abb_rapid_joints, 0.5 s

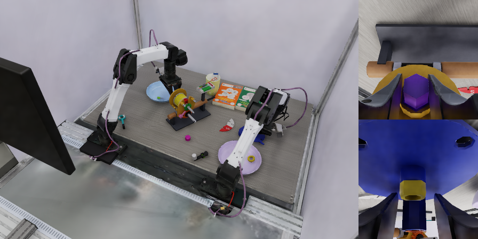R joints -11 132 101 -71 -17 63, 382 -298 32, -14 33 -93, -96 -26 5, 39. L joints -22 122 113 -82 0 -83, 360 119 132, 0 0 -100, 87 -49 0, 24. Camera -623 -412 1006, 65 33 -69, 45 -89 0
T_ROB_R: MoveAbsJ [-11.4,131.9,100.8,-71.2,-17.0,62.8], vmax, fine, tool0;
T_ROB_R: g_MoveTo 39.2;
T_ROB_L: MoveAbsJ [-22.4,121.8,113.3,-81.8,-0.4,-83.1], vmax, fine, tool0;
T_ROB_L: g_MoveTo 23.9;

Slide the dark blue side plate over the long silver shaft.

T_ROB_R: MoveAbsJ [-11.3,131.9,100.4,-70.6,-17.0,62.8], vmax, fine, tool0;
T_ROB_R: g_MoveTo 33.9;
T_ROB_L: g_MoveTo 0.0;
